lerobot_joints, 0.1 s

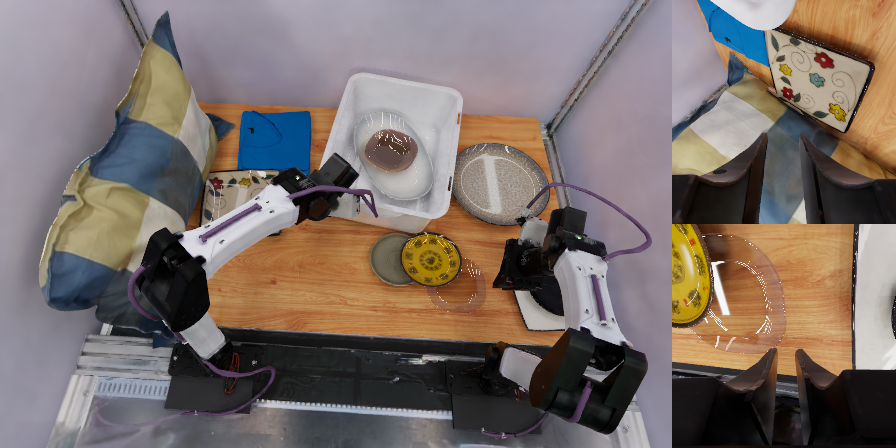R joints -17 69 47 -55 -17 -11, 199 -326 88, 28 21 -94, -5 -97 -23, 19. L joints -42 95 80 -54 -34 51, 340 163 189, 60 21 -77, -79 0 -61, 26. Camera -142 33 959, 47 2 -88, 6 -100 1
{"right_j1.pos": -17.3, "right_j2.pos": 69.4, "right_j3.pos": 46.6, "right_j4.pos": -54.6, "right_j5.pos": -17.1, "right_j6.pos": -10.6, "right_grip.pos": 21, "left_j1.pos": -41.7, "left_j2.pos": 94.5, "left_j3.pos": 80.2, "left_j4.pos": -53.8, "left_j5.pos": -34.1, "left_j6.pos": 51.3, "left_grip.pos": 30}

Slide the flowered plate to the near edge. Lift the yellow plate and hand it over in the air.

{"right_j1.pos": -20.0, "right_j2.pos": 71.0, "right_j3.pos": 46.3, "right_j4.pos": -52.2, "right_j5.pos": -26.6, "right_j6.pos": -9.2, "right_grip.pos": 23, "left_j1.pos": -42.5, "left_j2.pos": 88.7, "left_j3.pos": 74.5, "left_j4.pos": -58.4, "left_j5.pos": -41.5, "left_j6.pos": 43.6, "left_grip.pos": 30}
